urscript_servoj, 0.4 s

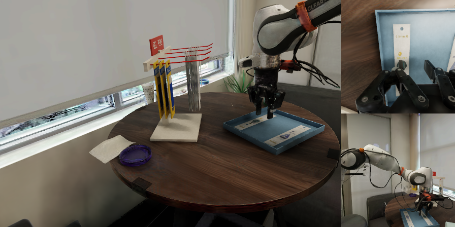R joints -7 15 -4 -104 2 117 -84, 601 -109 38, -5 4 -100, -95 30 6, 47. Camera 302 626 386, 67 -63 -39, -71 -70 -9
servoj([-0.1220, 0.2643, -0.0699, -1.8235, 0.0415, 2.0393, -1.4634])
rq_move(118)

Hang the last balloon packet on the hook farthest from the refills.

servoj([-0.1308, 0.2801, -0.0601, -1.8117, 0.0163, 2.0977, -1.4674])
rq_move(119)
